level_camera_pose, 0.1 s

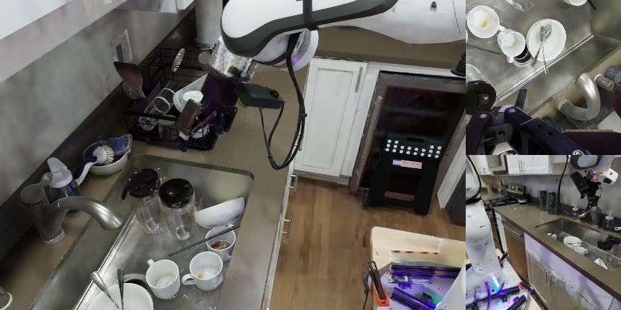R -78 482 600, -41 86 -30, -52 -49 -70, 88. Camera 764, 0 64 77, 100 0 0
R481620400459586470448451430088

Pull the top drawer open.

R484633432447581477436443448088
